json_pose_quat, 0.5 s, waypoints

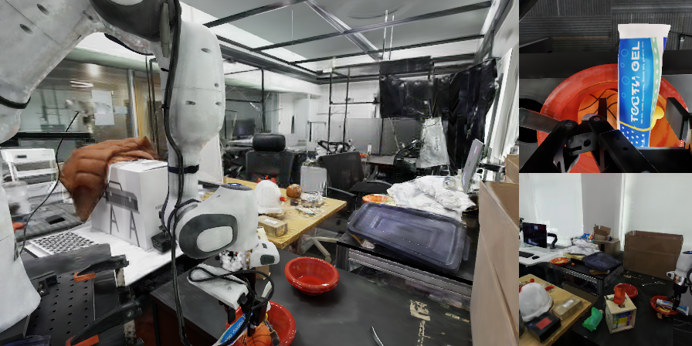R 427 -116 75, 0 -1 -100, -32 95 -1, 58. Camera 173 -567 551, 56 81 -20, 82 -57 -1
{"arm": {"position": [0.427, -0.116, 0.075], "rotation": [0.001, 0.163, -0.987, 0.003], "gripper": 0.058}}

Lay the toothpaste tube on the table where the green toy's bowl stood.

{"arm": {"rotation": [0.002, 0.162, -0.987, 0.002], "gripper": 0.018}}
